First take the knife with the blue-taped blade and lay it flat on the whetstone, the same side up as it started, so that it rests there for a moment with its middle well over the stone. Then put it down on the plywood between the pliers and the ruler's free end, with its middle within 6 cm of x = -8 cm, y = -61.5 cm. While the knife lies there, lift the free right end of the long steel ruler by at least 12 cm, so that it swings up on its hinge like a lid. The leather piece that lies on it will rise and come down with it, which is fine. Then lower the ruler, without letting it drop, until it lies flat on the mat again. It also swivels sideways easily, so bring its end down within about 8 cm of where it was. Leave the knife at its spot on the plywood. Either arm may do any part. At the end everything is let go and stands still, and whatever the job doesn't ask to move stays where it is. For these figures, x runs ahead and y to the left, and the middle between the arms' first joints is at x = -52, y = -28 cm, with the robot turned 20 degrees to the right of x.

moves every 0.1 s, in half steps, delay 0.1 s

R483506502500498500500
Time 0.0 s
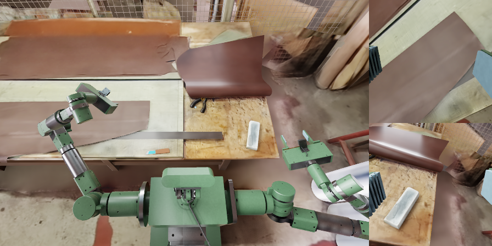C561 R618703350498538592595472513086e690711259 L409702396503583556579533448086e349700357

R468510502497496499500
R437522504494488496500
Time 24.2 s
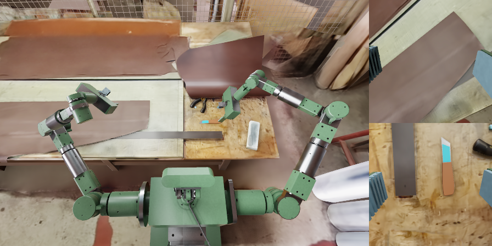C561 R549748403466594500499499600083e642671356 L409702396503583556579533448086e349700357

hold
hold
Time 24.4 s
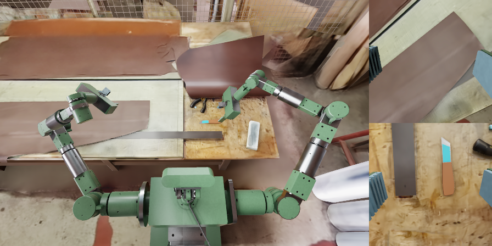C561 R549748403466594500499499600083e642671356 L409702396503583556579533448086e349700357

hold
hold
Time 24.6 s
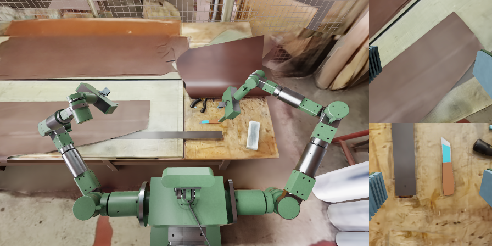C561 R549748403466594500499499600083e642671356 L409702396503583556579533448086e349700357

done
